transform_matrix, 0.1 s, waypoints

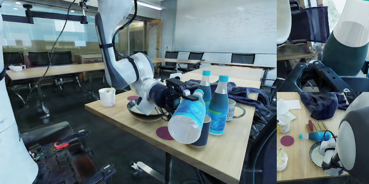R 411 -208 167, -21 -98 0, -11 2 99, 66. Camera 91 -380 325, 60 74 -30, 78 -62 0
matrix: 0.972 -0.107 -0.208 0.411 -0.207 0.021 -0.978 -0.208 0.109 0.994 -0.001 0.167; gripper: 0.066

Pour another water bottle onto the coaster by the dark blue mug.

matrix: 0.982 -0.004 -0.187 0.401 -0.187 0.000 -0.982 -0.226 0.004 1.000 0.000 0.154; gripper: 0.026
